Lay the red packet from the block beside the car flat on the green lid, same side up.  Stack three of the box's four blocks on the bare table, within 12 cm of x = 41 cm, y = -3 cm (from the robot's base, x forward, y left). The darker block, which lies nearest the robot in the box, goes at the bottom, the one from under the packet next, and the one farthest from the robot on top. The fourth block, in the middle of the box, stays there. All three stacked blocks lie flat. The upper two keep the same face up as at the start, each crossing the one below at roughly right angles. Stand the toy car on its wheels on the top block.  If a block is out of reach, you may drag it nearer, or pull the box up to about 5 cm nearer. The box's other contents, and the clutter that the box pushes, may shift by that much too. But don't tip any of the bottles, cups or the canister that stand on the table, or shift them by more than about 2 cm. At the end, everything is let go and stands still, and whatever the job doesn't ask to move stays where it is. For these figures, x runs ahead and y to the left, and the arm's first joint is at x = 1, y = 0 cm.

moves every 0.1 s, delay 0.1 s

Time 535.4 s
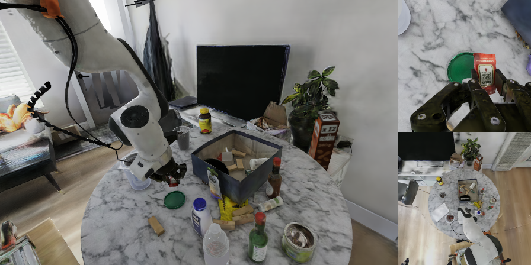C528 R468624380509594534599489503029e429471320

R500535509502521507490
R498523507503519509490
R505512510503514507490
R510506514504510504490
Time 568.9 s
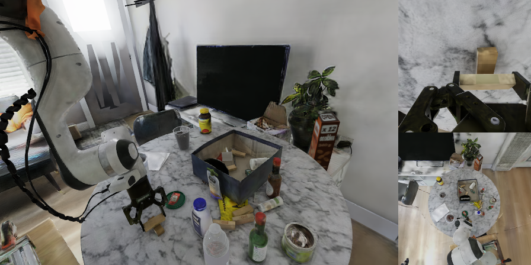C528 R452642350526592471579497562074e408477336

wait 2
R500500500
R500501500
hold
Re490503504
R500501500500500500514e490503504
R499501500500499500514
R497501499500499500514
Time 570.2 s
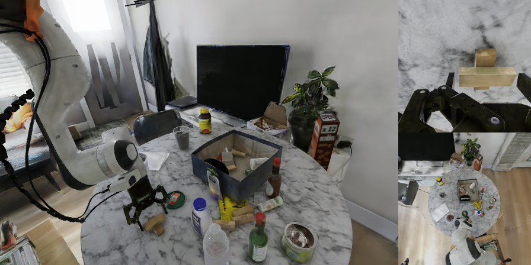C528 R453642350527592471578497562088e406478337

R498499499
R498499499
hold
hold
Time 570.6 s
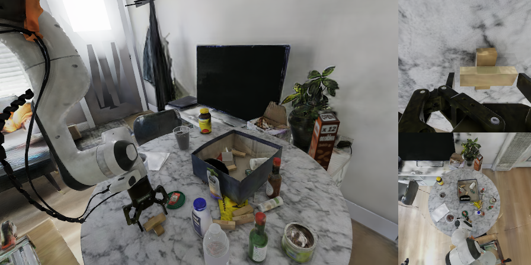C528 R452642350527592471578497562088e406478337

R500493500
R500488500
R499476499500500501500
R498464498499499502500
R498444498500500504500e501455444
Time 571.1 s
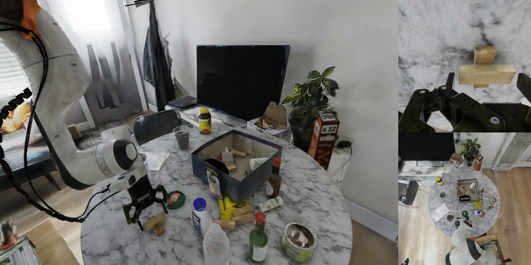C528 R453641350527592471578497562088e406476335

R498429498501501506500e505446423
R509423514506505508500
R518424529510508511500
R541445553517513510500
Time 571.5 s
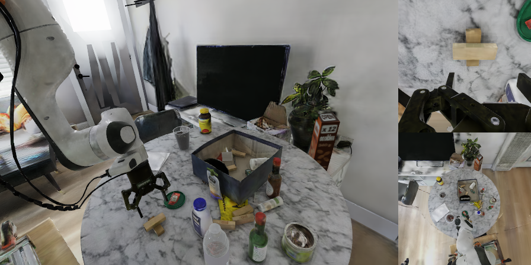C528 R455625353523594473579499561088e407466323

R563465572521517508500
R578484585524522506500
R584498593526524504500
R587509596528527504500
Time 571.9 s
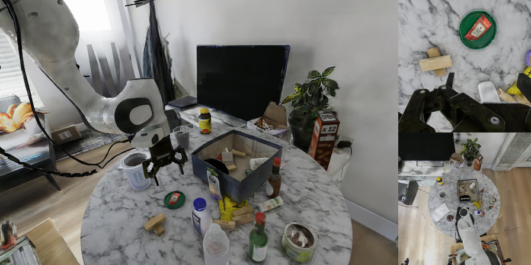C528 R470611373509599494590494544088e413463316

R587515596529530505500
R589518594530532506500
R590517593531533507500
R592519592531533507500
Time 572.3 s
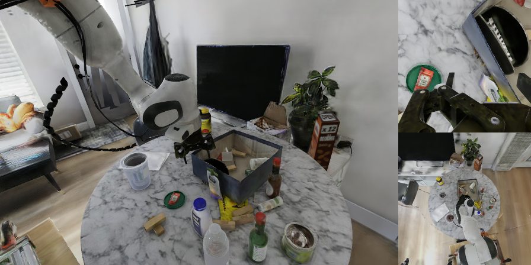C528 R494612399508597523599489511088e425474325

R593521591531534507500
R591526588529532506500
R589530585528531505500
R579532579524527505500
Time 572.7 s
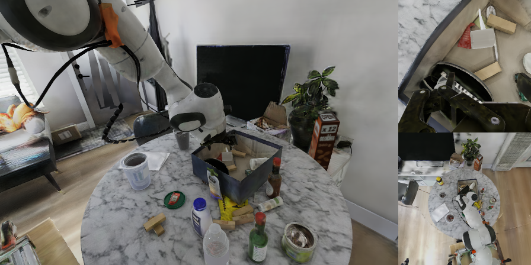C528 R518615421515588545597495478088e441491332

R571532574521524505500
R557528564517519504500
R547523557514515504500
R534520544509510503500
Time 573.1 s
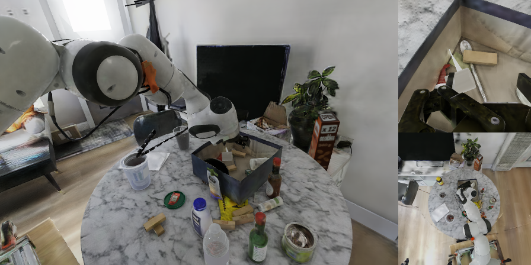C528 R535623438523580555591503459088e449512338

R524517534505506503500
R508512516501502504500
R496508501499500504500
R495504497499500505500
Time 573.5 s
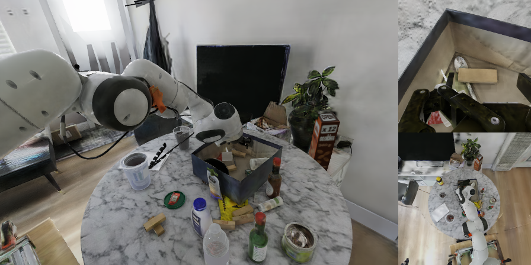C528 R540628445525578557589504455088e450526342

R496501496499500505500
R497500497499500504500e499495500
R497500497499500504500e499495500
R497499497500501504500
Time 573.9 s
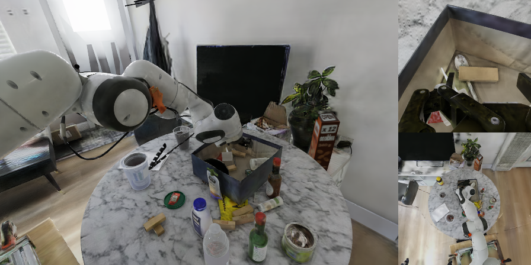C528 R540629445525579556589504455088e449526342

R496499499500501505500
R496498499501501504500
R498497499501501503500
R499498499
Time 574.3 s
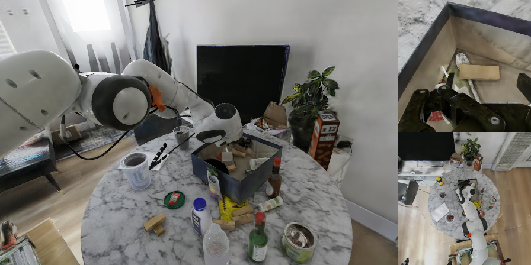C528 R539629445523579556589506455088e449526342

R499499498
R499500498
R500501498
hold
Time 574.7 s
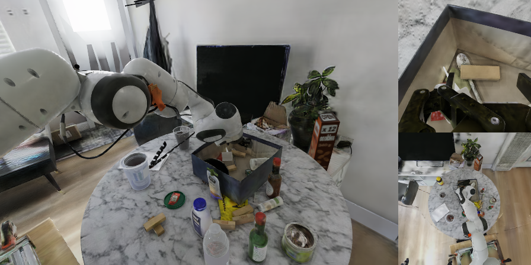C528 R539628444523580556589507455088e449525342

hold
hold
hold
hold
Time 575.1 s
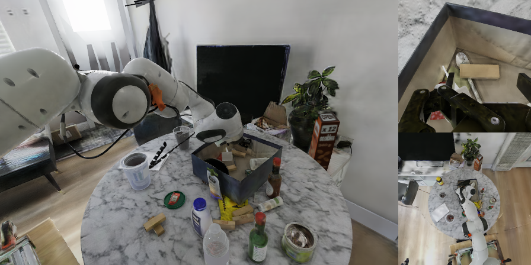C528 R539629444522580556589507454088e449525342

hold
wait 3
R503506504
R506512509
R509517513501501499500
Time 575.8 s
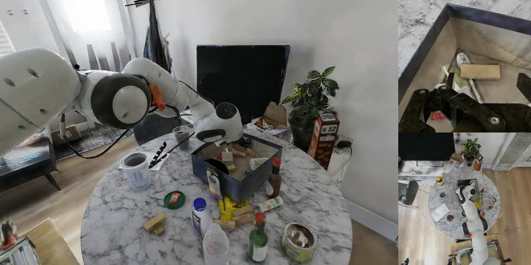C528 R539629444522580556589508454088e450525342

R512522517
R514524518
R513524519501501497500
R511521519501501497500
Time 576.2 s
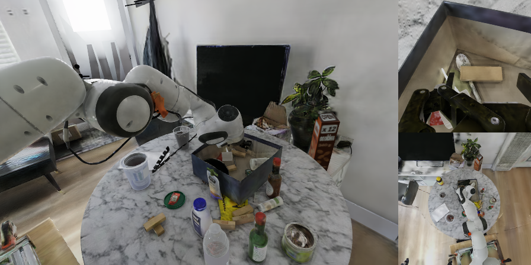C528 R540632446521580557588510454088e450531342

R508519520502501497500
R506516519501500497500
R505515518501500497500
R504515516501500497500
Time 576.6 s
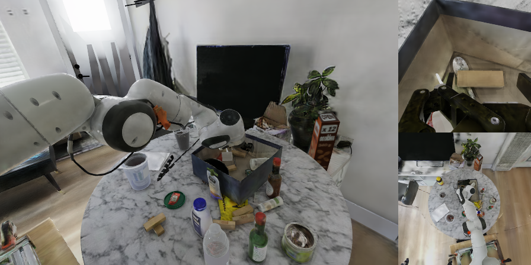C528 R542636448522579557588510453088e450539342

R502515515501500497500
R500514512500499497500
R498513510499499497500
R496511507498498497500
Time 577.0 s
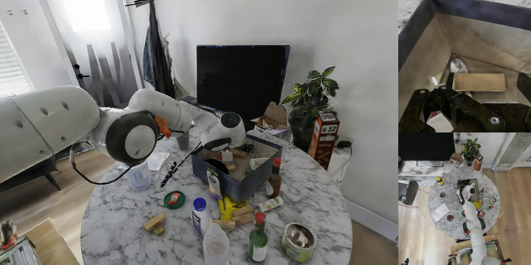C528 R543639449522579557588510453088e450546341

R494509505498498498500
R495507505498498498500
R495506505498498498500
R496506504498499498500
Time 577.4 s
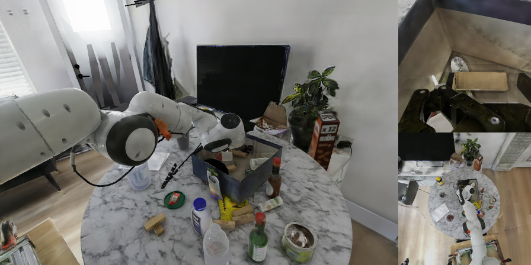C528 R543640450521579557588510453088e449547341

R496506504498499498500
R496505504498499498500
R496505504498499498500
R497505505
R498505504
R500503503
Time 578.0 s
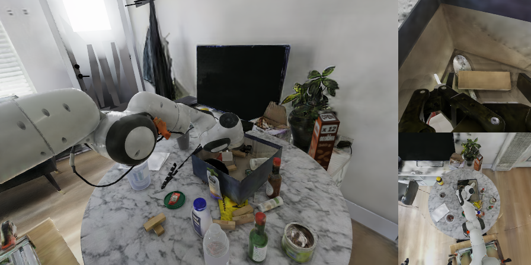C528 R542641450522580556589508454088e449548342

R502501502
R503499501
R503498500
R502498500
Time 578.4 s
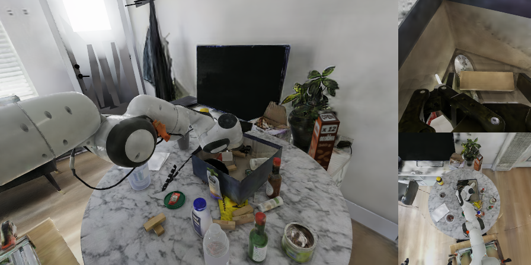C528 R541642451522580556588507454088e448550342

hold
hold
hold
hold
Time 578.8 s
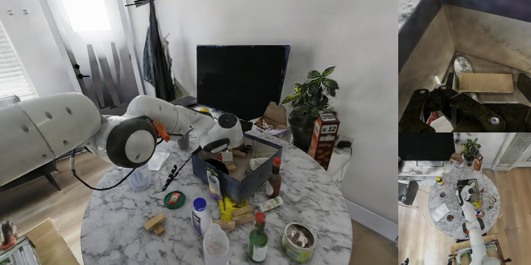C528 R542641451523580556588507454088e448550341

hold
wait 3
R498502501
R498503501
R499503500
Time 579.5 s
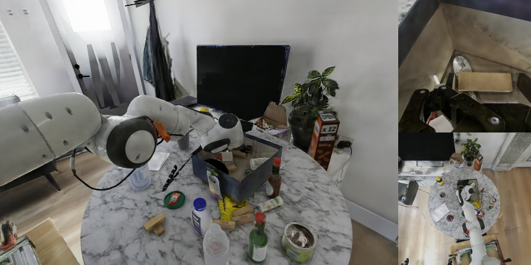C528 R542642451522580556588508454088e448550341

R499503500
hold
hold
R500500501501500499460
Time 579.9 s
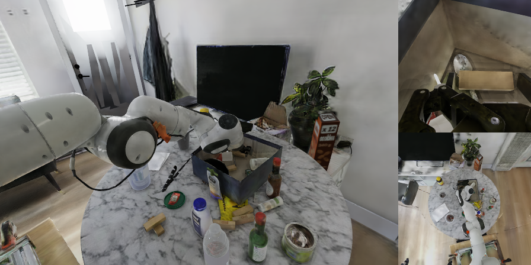C528 R542642450522580556588508454088e448550341

R501500501501500499460
R501500501500500499460
R502500500500500499460
R502500500500500499460
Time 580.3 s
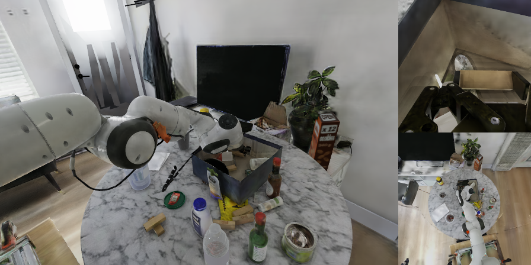C528 R541642451522580556588508454074e448550341

R501500500500500499460
R501500500500500499460
hold
hold
